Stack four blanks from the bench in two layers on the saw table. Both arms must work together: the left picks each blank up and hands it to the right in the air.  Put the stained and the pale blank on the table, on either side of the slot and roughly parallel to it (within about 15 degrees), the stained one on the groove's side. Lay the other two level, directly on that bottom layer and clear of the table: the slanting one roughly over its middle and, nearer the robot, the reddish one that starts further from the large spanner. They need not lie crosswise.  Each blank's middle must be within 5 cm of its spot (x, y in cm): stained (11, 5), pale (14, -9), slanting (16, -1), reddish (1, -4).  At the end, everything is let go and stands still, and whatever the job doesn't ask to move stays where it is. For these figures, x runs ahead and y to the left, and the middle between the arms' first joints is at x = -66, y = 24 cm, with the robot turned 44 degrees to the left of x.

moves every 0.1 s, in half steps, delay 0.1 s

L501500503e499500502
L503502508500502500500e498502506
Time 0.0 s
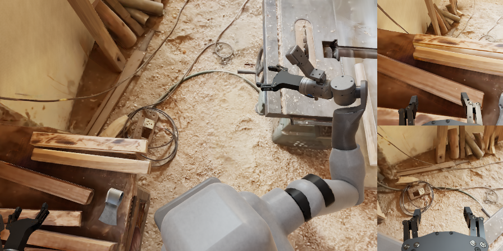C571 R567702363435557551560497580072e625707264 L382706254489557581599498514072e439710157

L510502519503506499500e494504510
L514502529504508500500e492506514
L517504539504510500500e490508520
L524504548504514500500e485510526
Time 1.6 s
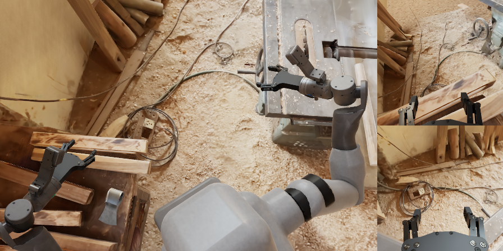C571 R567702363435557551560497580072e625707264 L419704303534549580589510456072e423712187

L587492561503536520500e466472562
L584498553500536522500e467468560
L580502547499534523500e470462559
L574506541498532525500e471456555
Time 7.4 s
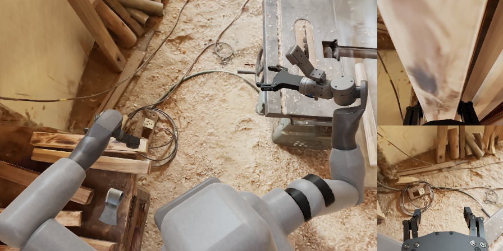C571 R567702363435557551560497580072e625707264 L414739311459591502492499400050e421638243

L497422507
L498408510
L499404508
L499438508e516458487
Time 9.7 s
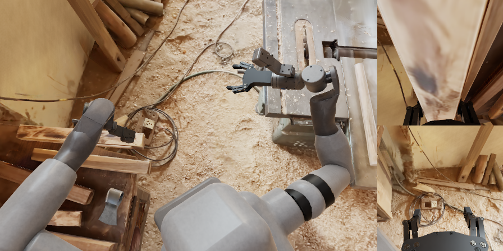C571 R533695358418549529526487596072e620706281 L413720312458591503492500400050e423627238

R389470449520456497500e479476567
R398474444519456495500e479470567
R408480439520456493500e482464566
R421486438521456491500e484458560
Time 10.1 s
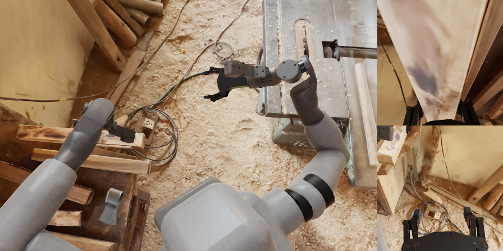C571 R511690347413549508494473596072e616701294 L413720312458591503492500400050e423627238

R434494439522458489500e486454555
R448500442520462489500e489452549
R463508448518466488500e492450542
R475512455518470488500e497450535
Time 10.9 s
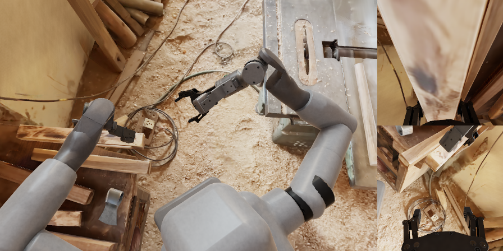C571 R496693326426564481445457571072e613682311 L413720312458591503492500400050e423627238

R508518490509486489500e503464510
R509514493508488490500e503470508
R509510495505492493500e505476504
R508508497504496495500e504482501
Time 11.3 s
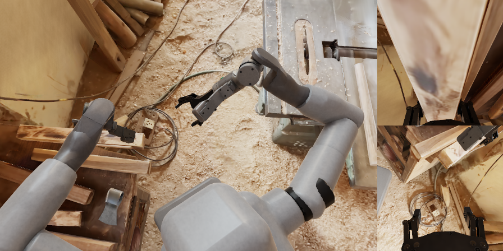C571 R497697324433571478435457563072e613676313 L413720312458591503492500400050e423627238

R506504500e502490501
Re502496501
hold
hold
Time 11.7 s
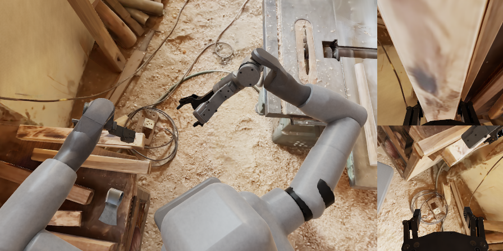C571 R498698324434572478434458562072e614674313 L413720312458591503492500400050e423627239

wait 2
L503500503500504500490e500500500
L513504512500512500490e499504502
L528508522498526499490e498510506
L544514529498538499490e497516507
L561518535498548499490e494520509
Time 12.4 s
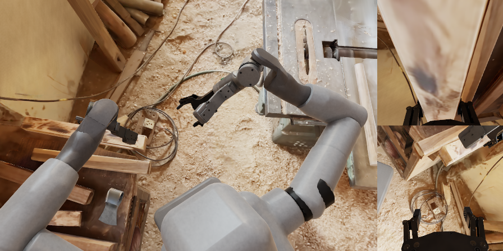C571 R498698324434572478434458561072e614674313 L417720315458591509479499402050e423628239

L577520540496558499490e494524510
L594520540494564498490e495528513
L606518536496570499490e493530512
L619514531498576499490e493532512
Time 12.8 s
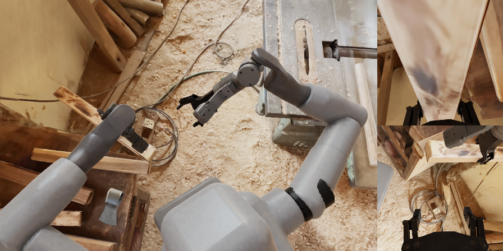C571 R498698324434572478434458561072e614674313 L433723324465590524438497421050e422633241

L625510520497578501490e493534512
L627504512497580501490e493538512
L624500503499580504490e494538510
L617494493499576508490e494540510
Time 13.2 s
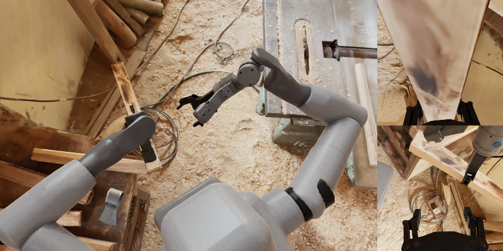C571 R498698324434572478434458561072e614674313 L458723329481590540405493470050e420640243

L609488486500572511490e496540511
L597484483504568512490e494538509
L582482479505564515490e495538507
L567480478506558517490e496536505
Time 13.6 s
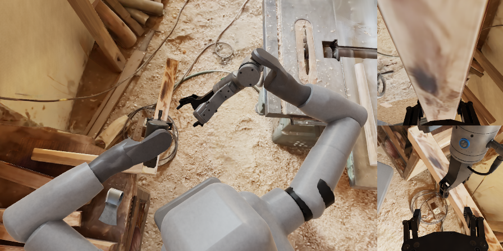C571 R498698324434572478434458561072e614674313 L478720327495588548404482522050e419647245

L551476480506550517490e497534503
L537476483507542516490e495532502
L527476487508534516490e496530500
L518480488507526516490e497524501
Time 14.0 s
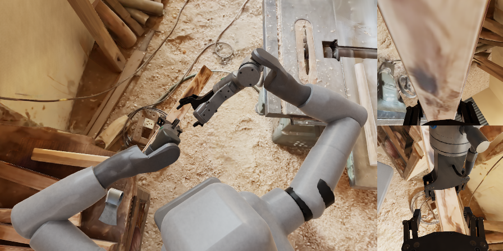C571 R498698324434572478434458561072e614674313 L487715324500585553422467552050e419653246

L512482492506520511490e499520502
L509488495505516509490e498516499
L504494495502508505490e500510500
L503498497e500506500
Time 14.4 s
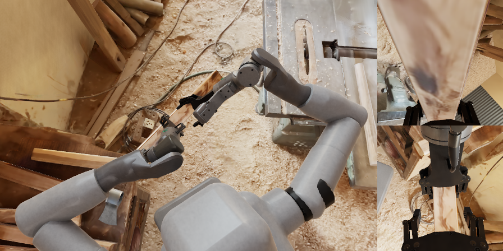C571 R498698324434572478434458561072e614674313 L489711323500582557433458561050e418657246

hold
hold
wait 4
L511476489
L521452480
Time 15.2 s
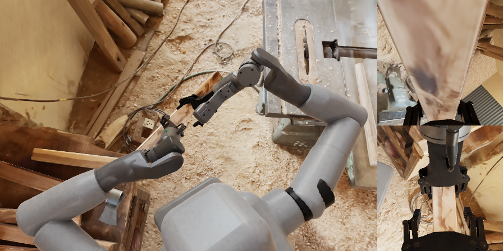C571 R498698324434572478434458561072e614674313 L489711322500583556433459561050e419655246

L524436484
L522438483504502501490e517398485
L512462492e512426486
L495484502505500504490
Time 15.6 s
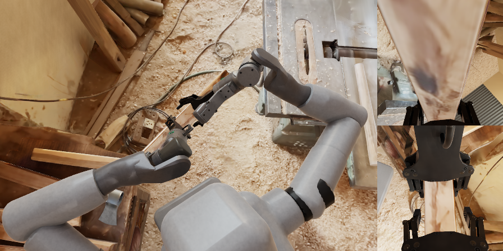C571 R498698324434572478434458561072e614674313 L495700317502583556433459562050e421643246

L496500500
hold
hold
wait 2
R500500500500498500460
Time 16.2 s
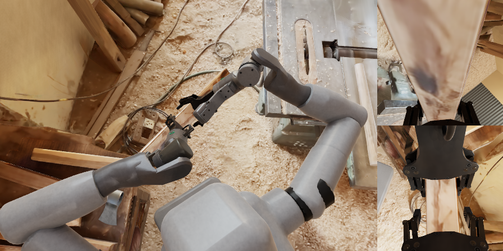C571 R498698324434572478434458561072e614674313 L494699317501582557433458561050e422639245

R500500500500498500460
R499500502498500499460
R499500502500500500460
R499500502500500500460
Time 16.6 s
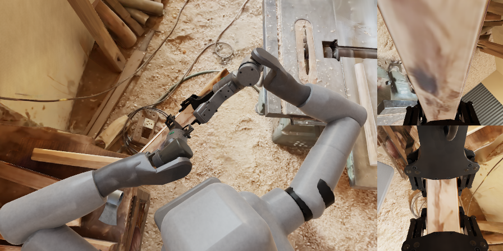C571 R498698323434572478433458561049e614674313 L494699318501582557433458561050e422639245

R500500500500500500460
hold
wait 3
L500502500500500500523
L500502500500500500523
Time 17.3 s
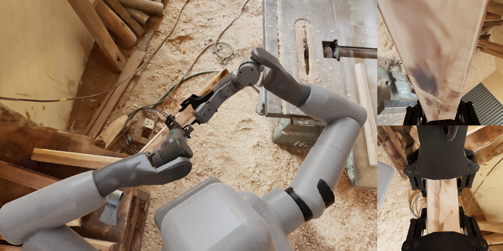C571 R498698323434572478433458561049e614674313 L494699318501582557433458561051e422639245

L500502500497500501519
hold
hold
hold
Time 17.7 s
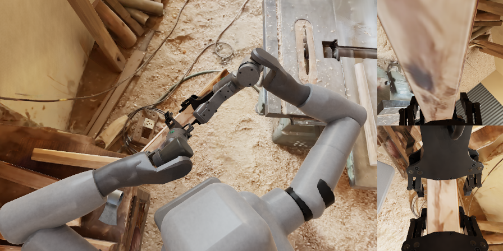C571 R498698323435572478433458561049e614674313 L494699318500582558433457561071e422638244

hold
L492474471
L486444445
L474424436
L470426430e479430403
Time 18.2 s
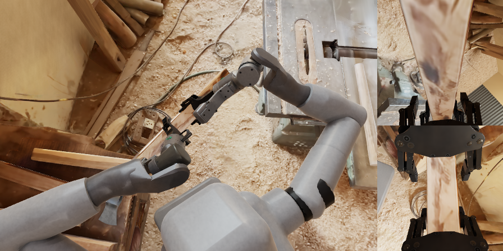C571 R498698323435572478433458561049e614674313 L492693310501583555433459562071e420633239

L480454459e490454433
L490482494
hold
hold
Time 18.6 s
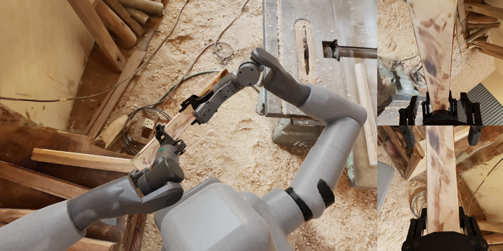C571 R498698323435572478433458561049e614674313 L489685303500582557433458562071e418626229

hold
R497500501499502502490e500500500
R493498506497506503490e503496499
R491496511491510505490e505492498
R487492523487514510490e508488497
R485492537485522511490e511486494
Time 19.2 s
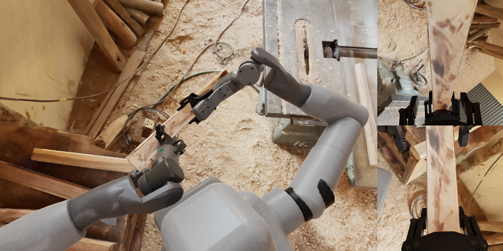C571 R496697325430568478438458566049e615673312 L489685303500582557433458561071e418626229

R486492550482528512490e514484493
R489492565479534515490e517480490
R497494583479542515490e520478487
R508500603480548513490e521478485
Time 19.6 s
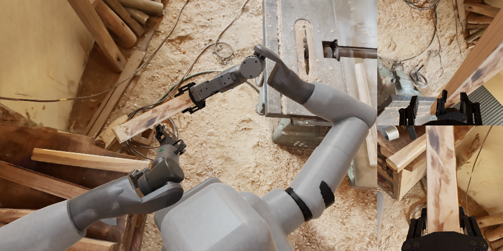C571 R493694336419557486459464584049e618669311 L489685303500582557433458561071e418626229

R521504619478554513490e522478483
R542512636478562513490e523478481
R566522647478566511490e524478477
R594534652478570506490e525480476
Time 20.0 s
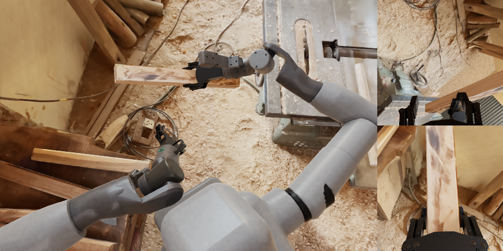C571 R499695362413548513502477597049e622665307 L489685303500582557433458561071e418626229

R620544652479574504490e526480474
R646552645480576503490e525482471
R672562630481576499490e525484471
R691570609481576494490e523486470
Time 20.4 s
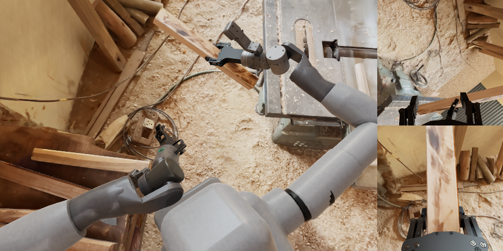C571 R525705393429550550555494584049e627661302 L489685303500582557433458561071e418626229

R703576584479574494490e520488471
R707574558480570492490e520490471
R706574534480566490490e518492471
R697574508480560490490e518494473
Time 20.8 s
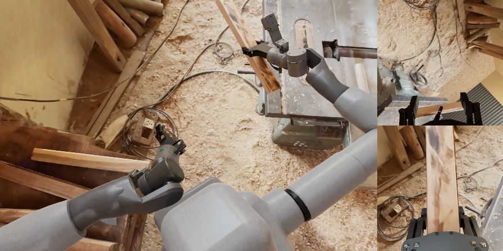C571 R567721409466563570590501543049e631659296 L489685303500582557433458561071e418626229

R682570487480554490490e515496474
R661556476482548491490e513500477
R632544471484540491490e510500480
R604534473488530493490e509500484
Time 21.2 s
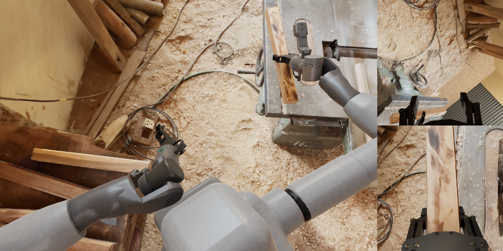C571 R603735405498575567600498506049e634658291 L489685303500582557433458561071e418626229

R575524479491522494490e506500490
R545512486496514499490e503500493
R517502496e501500496
R506500502
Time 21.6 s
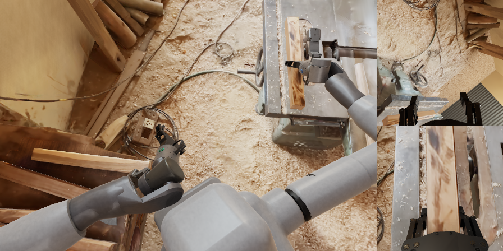C571 R616740401508578562600496492049e635658289 L489685303500582557433458561071e418626229

R504500501
R504500501
hold
R504498501
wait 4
L500502500501500498500e496504499
L500506504500494494500e496504499
L500512506498488488500e498504499
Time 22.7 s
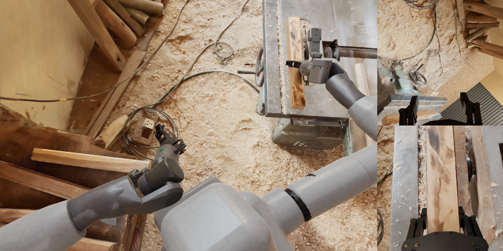C571 R616739401508578562600496492049e635658289 L489685303501582557432458561071e418626228

L497516514496482483500e496504499
L493522519496474479500e496504499
L484526524495468474500e496504499
L476532527496462473500e494506498
